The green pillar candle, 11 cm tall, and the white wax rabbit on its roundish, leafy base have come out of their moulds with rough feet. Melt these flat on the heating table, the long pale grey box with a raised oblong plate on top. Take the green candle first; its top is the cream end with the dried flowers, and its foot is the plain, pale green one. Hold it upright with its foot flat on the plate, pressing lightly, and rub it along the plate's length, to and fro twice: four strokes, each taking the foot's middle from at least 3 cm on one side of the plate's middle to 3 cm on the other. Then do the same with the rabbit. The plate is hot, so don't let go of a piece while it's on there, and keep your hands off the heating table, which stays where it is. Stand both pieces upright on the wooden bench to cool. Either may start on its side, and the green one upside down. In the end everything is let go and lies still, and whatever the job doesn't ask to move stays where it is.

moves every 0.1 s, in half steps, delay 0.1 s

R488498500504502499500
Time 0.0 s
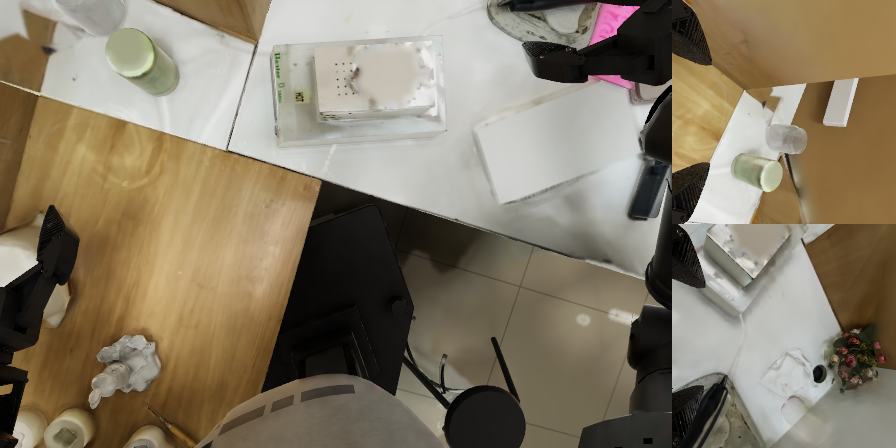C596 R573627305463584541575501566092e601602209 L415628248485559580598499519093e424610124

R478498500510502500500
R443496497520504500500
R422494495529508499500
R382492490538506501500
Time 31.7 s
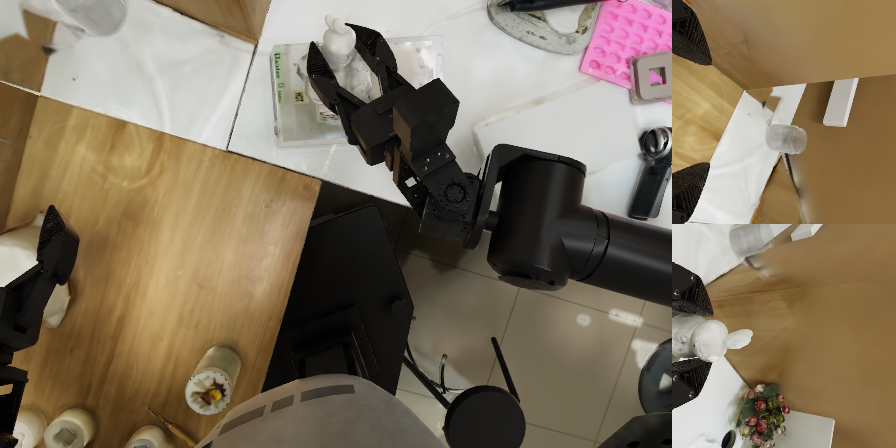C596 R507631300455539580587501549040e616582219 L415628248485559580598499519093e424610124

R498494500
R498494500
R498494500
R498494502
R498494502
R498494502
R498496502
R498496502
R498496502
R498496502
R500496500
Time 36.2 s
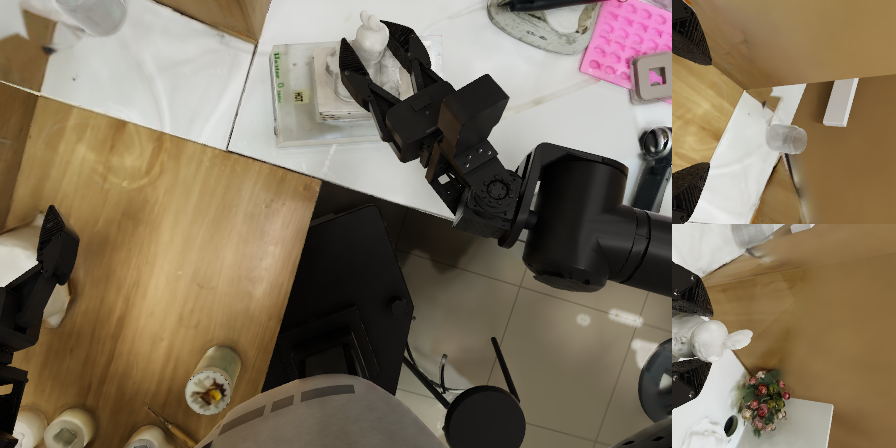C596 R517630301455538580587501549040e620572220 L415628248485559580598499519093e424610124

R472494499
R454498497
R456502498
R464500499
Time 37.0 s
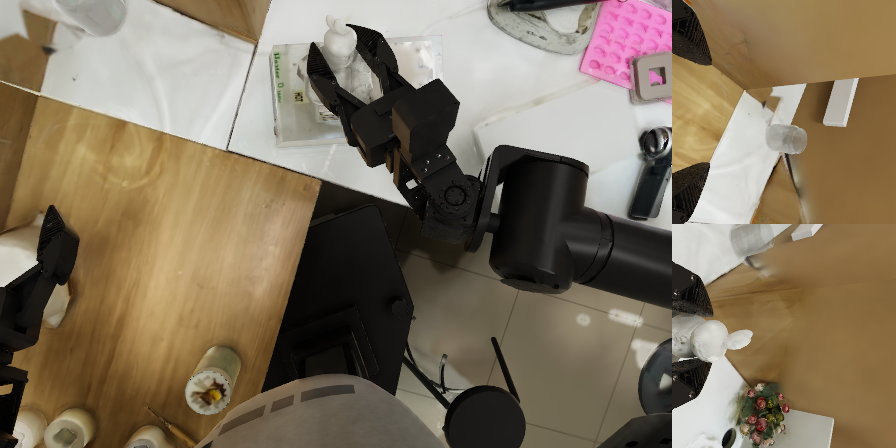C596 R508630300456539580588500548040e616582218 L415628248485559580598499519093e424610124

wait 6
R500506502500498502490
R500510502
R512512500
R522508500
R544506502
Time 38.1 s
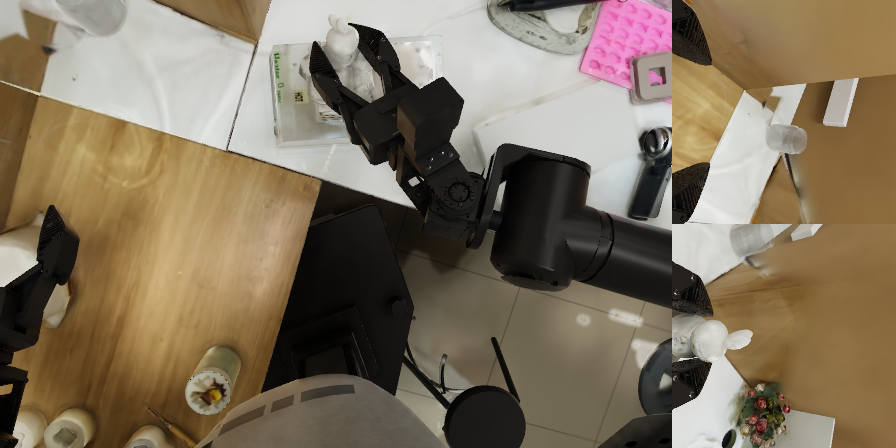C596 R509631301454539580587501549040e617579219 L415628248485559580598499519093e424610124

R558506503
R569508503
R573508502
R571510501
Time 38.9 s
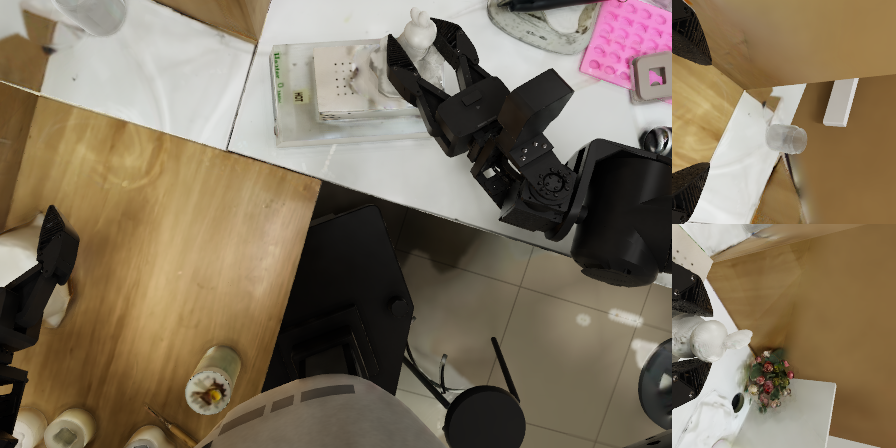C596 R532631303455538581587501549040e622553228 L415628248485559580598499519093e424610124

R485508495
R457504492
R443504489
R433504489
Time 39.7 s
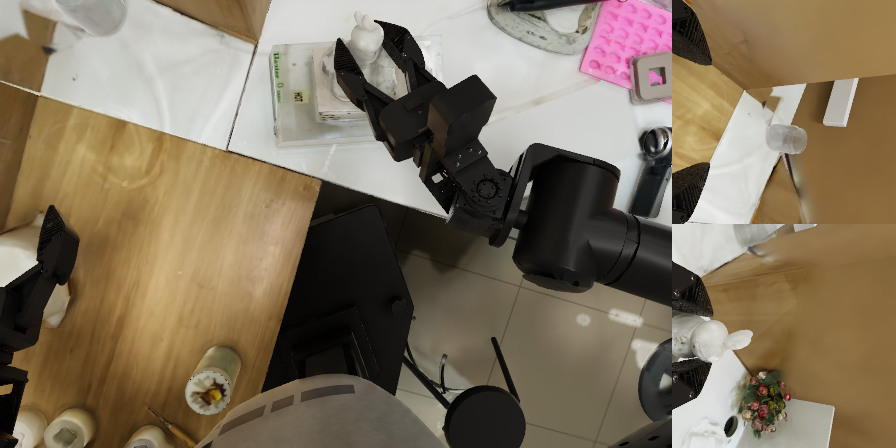C596 R512631301455538581587500549040e619578216 L415628248485559580598499519093e424610124

R461504491
R491504494
R515504497
R541506500
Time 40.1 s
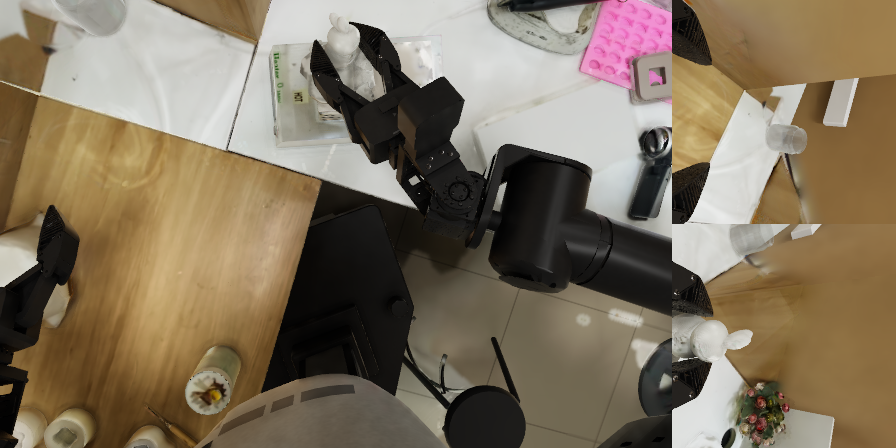C596 R509631301455539580587501549040e616583216 L415628248485559580598499519093e424610124

R558506503
R571508503
R573508502e528418512
R571510501e518416524
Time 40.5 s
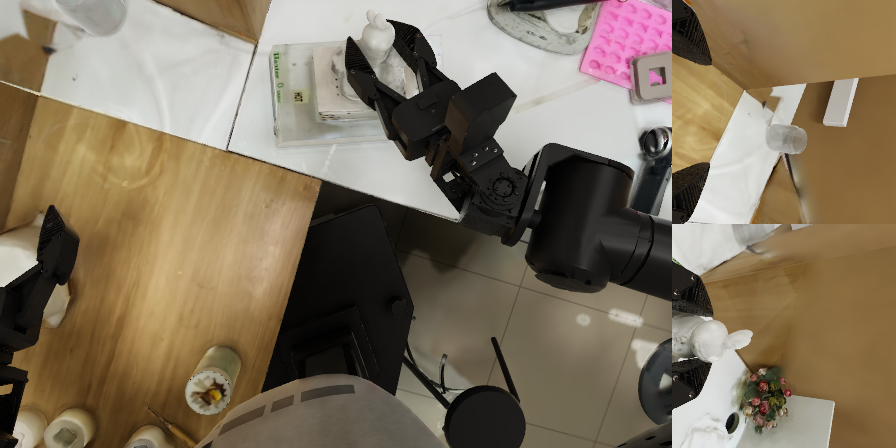C596 R522631302454538580587501549040e621567220 L415628248485559580598499519093e424610124

R567512501
R549514497
R532520492497496495490e464424593
R508516491497498495490e482470539
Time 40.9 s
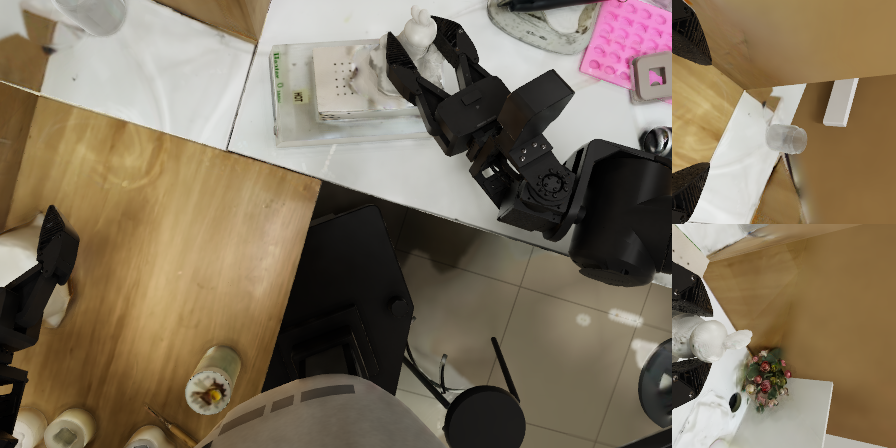C596 R532631303454537581587502549040e621552230 L415628248485559580598499519093e424610124

R489508496
R465504491
R471506490e478498539
R454506487
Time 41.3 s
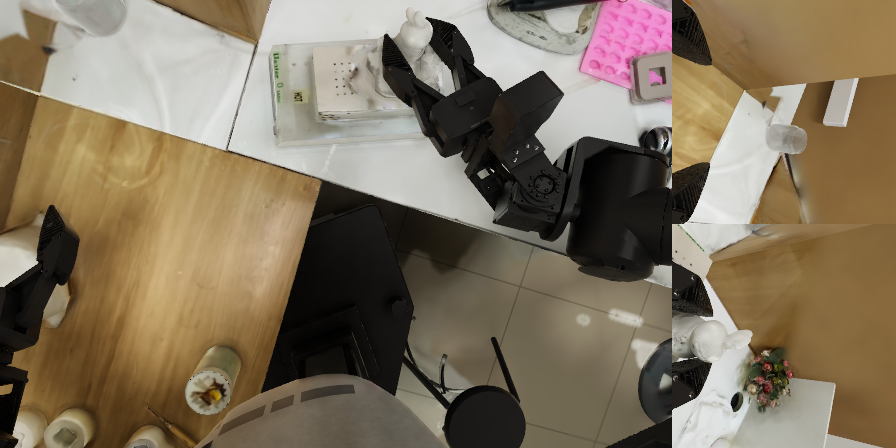C596 R528631303455538581587500549040e616551238 L415628248485559580598499519093e424610124

R443506489
R423506485
R425508486
R431506487
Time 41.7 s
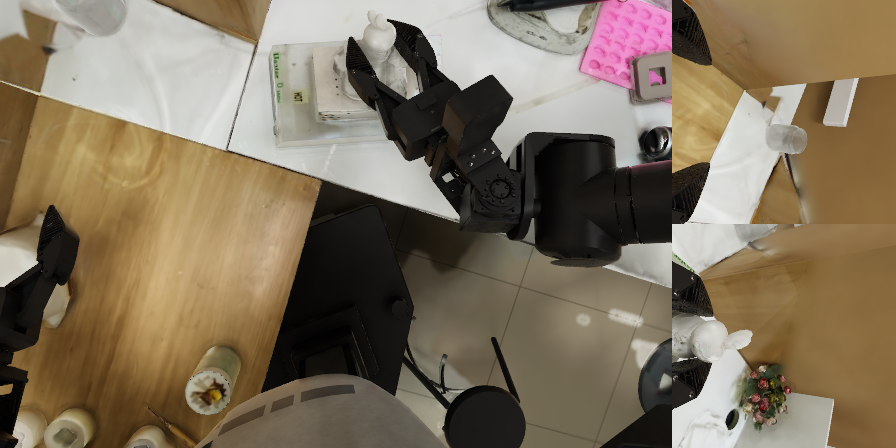C596 R515631301455538581588500548040e606551251 L415628248485559580598499519093e424610124

R449506490
R463506493
R485494495
R497482495e516490489
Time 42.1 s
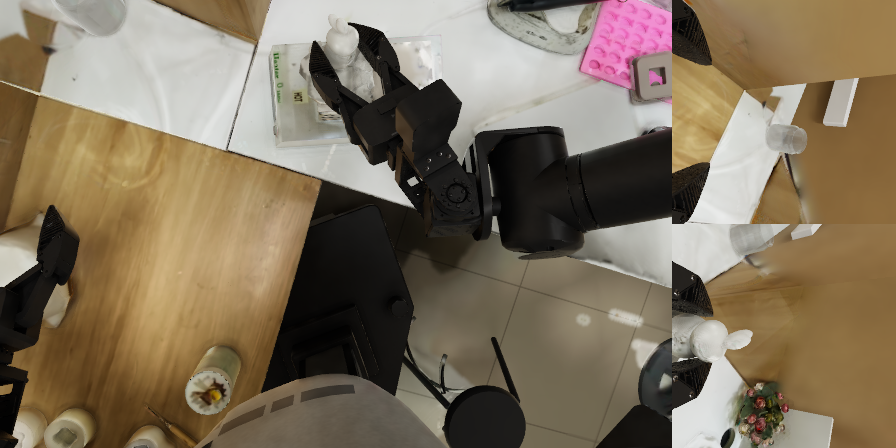C596 R508631300455539581587500549040e600552256 L415628248485559580598499519093e424610124

R500466498
R498454502
R498468502
R498488500
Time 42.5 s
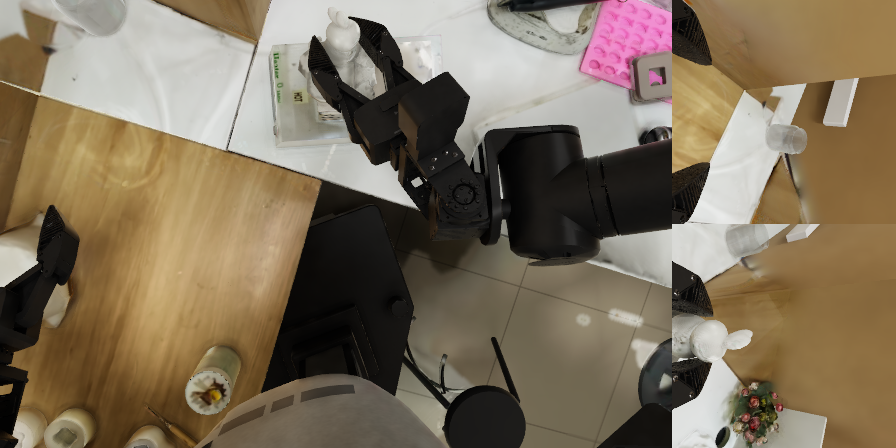C596 R508624301455538581587500549040e603550254 L415628248485559580598499519093e424610124

hold
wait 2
R501502496
hold
hold
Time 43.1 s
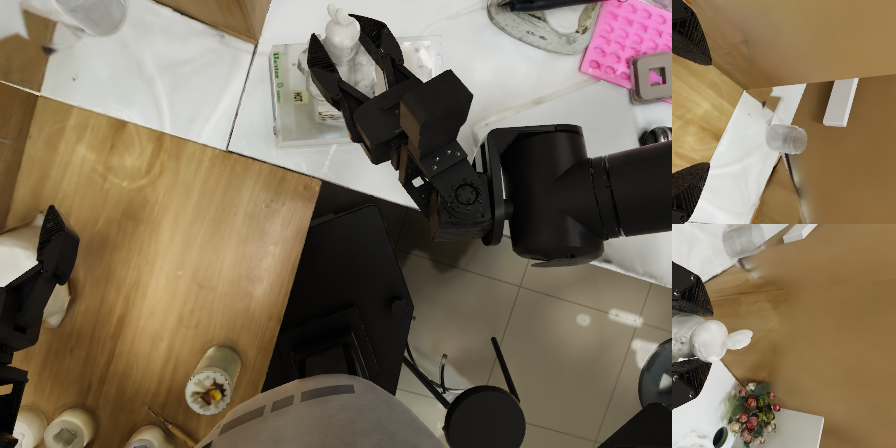C596 R508625300455539580587500549040e604549254 L415628248485559580598499519093e424610124

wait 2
R496488497500498500490
R491476494500496502490
R466476475502488502490
R445488455504480503490
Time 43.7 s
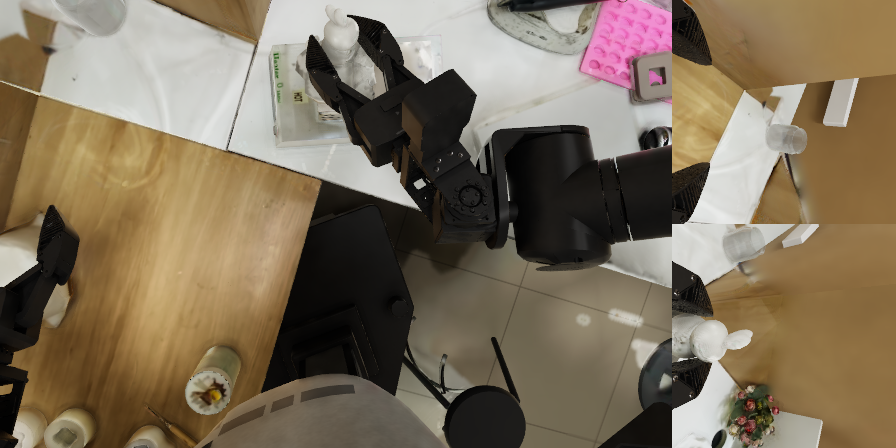C596 R506622299453539579586500551040e604549253 L415628248485559580598499519093e424610124

R426516427504470503490
R417536411504466503490
R419554401502464500490
R422560396500464498490e444556528
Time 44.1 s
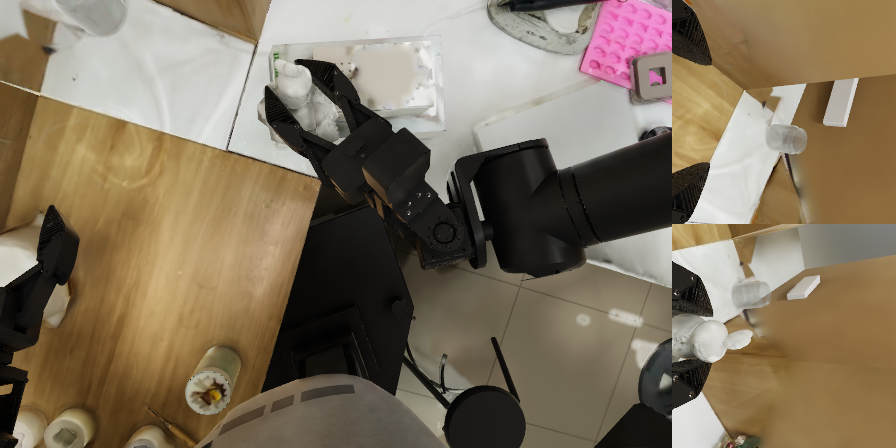C596 R489627281434535566571500571040e594554260 L415628248485559580598499519093e424610124

R432568395498466498490e448562519
R435570394496468499490
R445578404496472497490
R452580411498476498490
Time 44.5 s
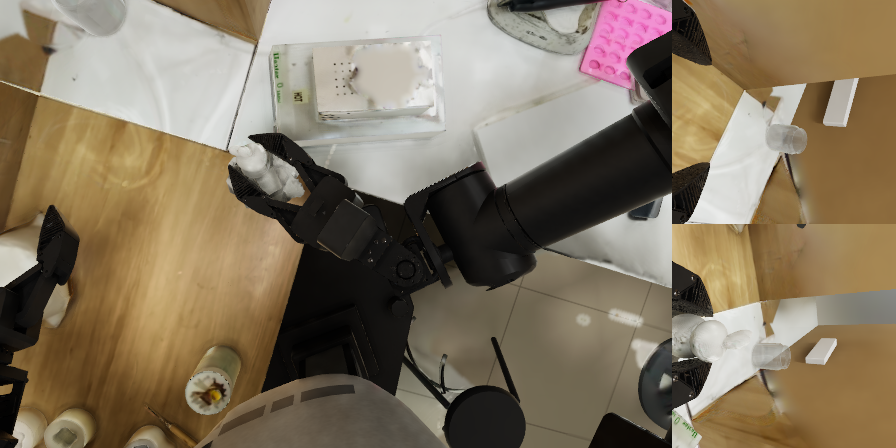C596 R476641260421537549553500585040e583566263 L415628248485559580598499519093e424610124

R466578432498482498490
R477574451496488497490
R487564471498492500490e487552481
R491556482e494546478
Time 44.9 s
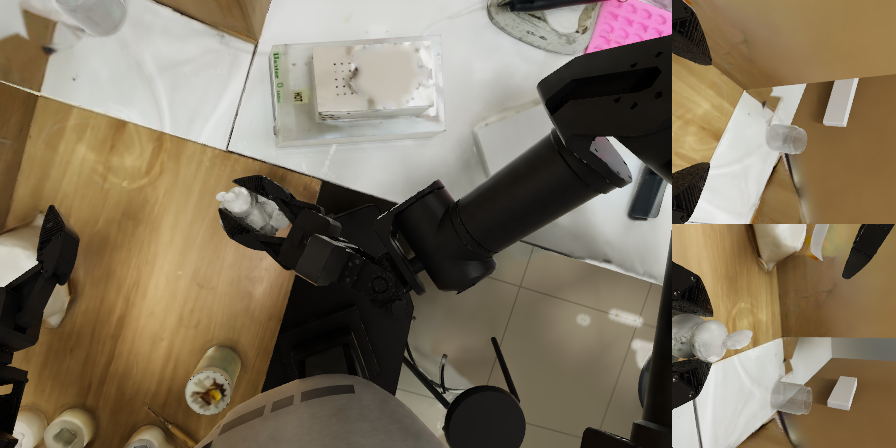C596 R471654250418539541545500589040e575576263 L415628248485559580598499519093e424610124

R497548493
R495542493
R496534497500498500490
R496528497
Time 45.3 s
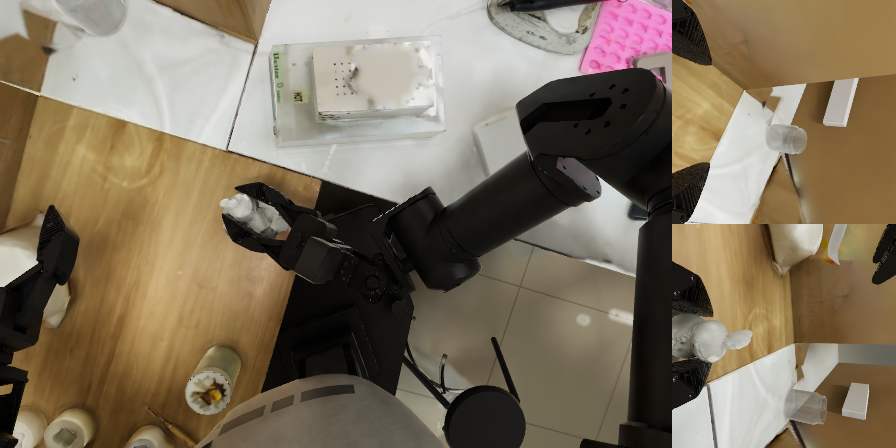C596 R470664247417539540543501590040e573584259 L415628248485559580598499519093e424610124

R498520502
R496518499
R498510502
hold
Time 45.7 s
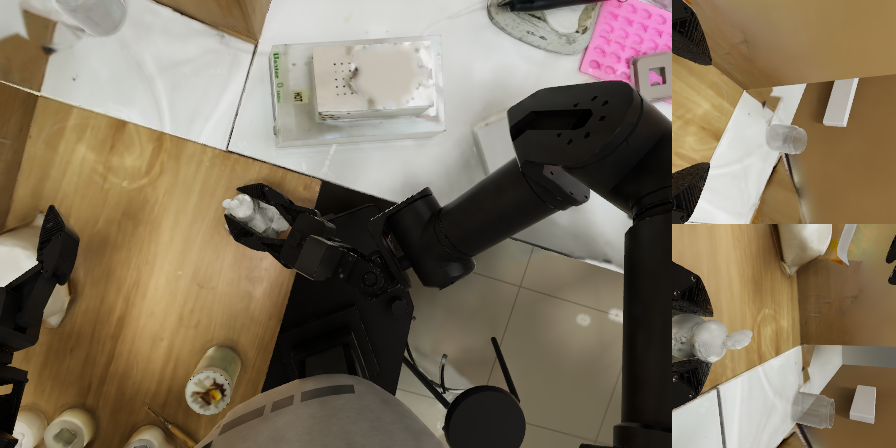C596 R470667247417539540543501590040e572586258 L415628248485559580598499519093e424610124

hold
hold
R500502500500500500516
R500502500500500500516
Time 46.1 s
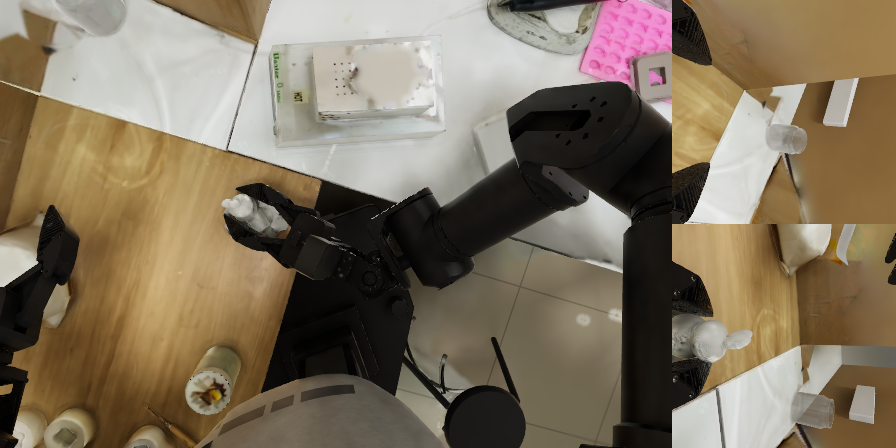C596 R470668247417539540543501590040e572586258 L415628248485559580598499519093e424610124

R500502500500500500514
R498500500500500500506
hold
hold
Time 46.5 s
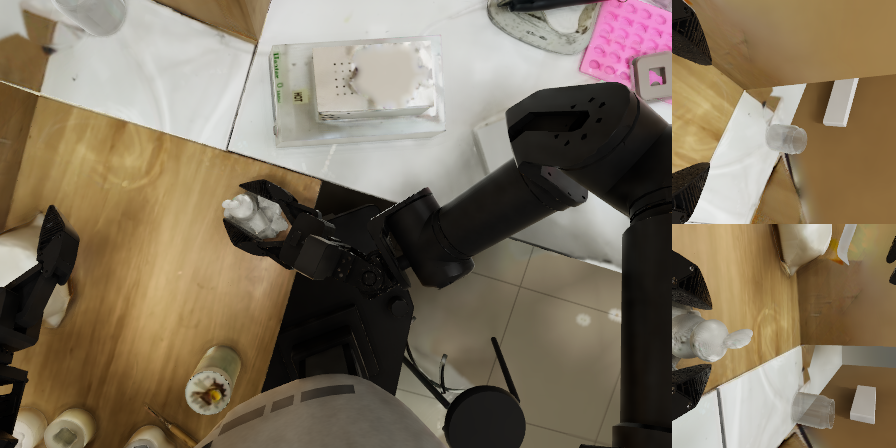C596 R470668247417539540543501590055e572586258 L415628248485559580598499519093e424610124

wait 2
R513494494500500500509
R525488488500500500509
R554478476500500498535
R573466467500500500531
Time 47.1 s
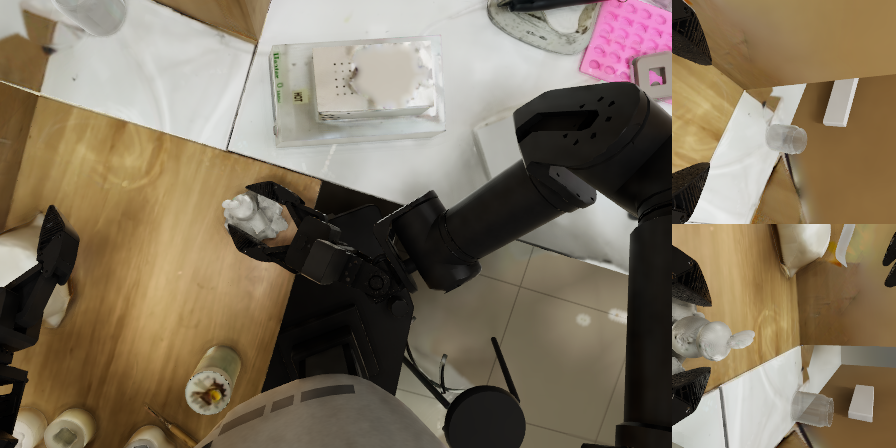C596 R475665245417539540543500590068e576584257 L415628248485559580598499519093e424610124

R571458471497500504523
R559454479497502507509
R534458492498504510500e548484485
R516470499499504508500e533492486
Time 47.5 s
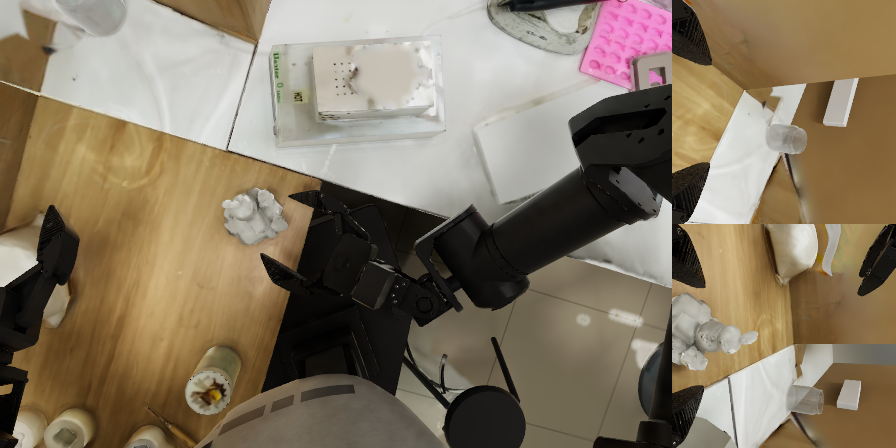C596 R486657240416536540544503590092e585580256 L415628248485559580598499519093e424610124

R504482501499502506500
R500492500
hold
hold
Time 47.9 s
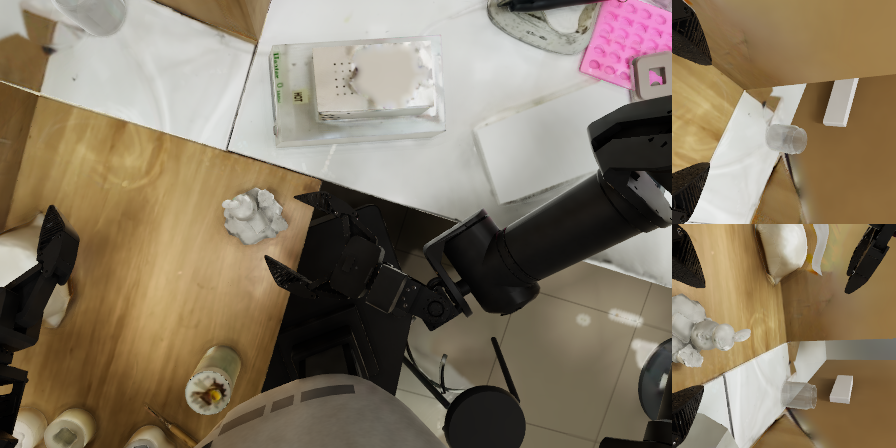C596 R487654240415534541545505589092e589579255 L415628248485559580598499519093e424610124

hold
hold
hold
hold
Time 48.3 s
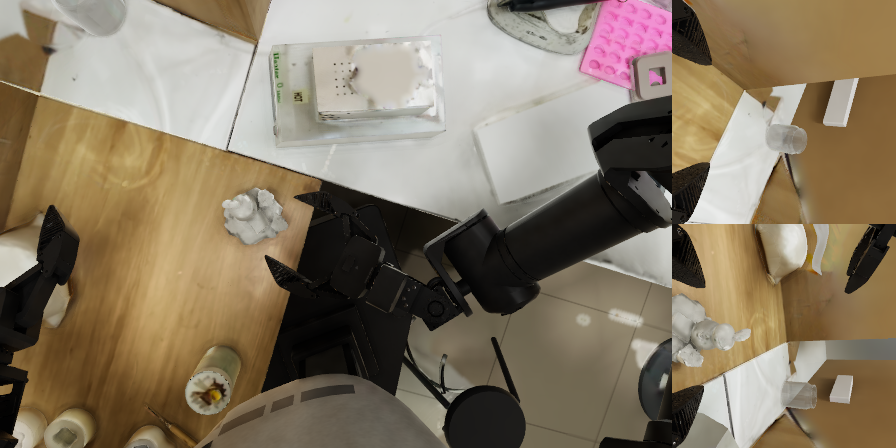C596 R487654241415534541545505589092e589579255 L415628248485559580598499519093e424610124

hold
hold
hold
hold
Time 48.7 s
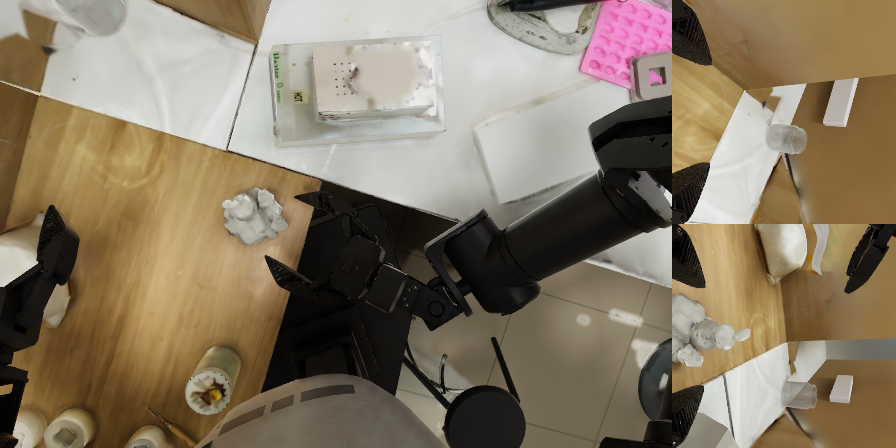C596 R487654241415534541545505589092e589579255 L415628248485559580598499519093e424610124

hold
hold
hold
hold
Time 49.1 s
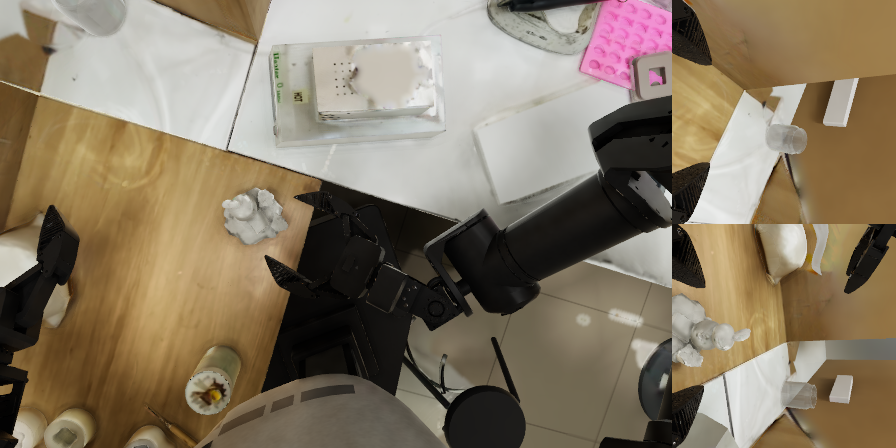C596 R487654241415533541545505589092e589579255 L415628248485559580598499519093e424610124

done
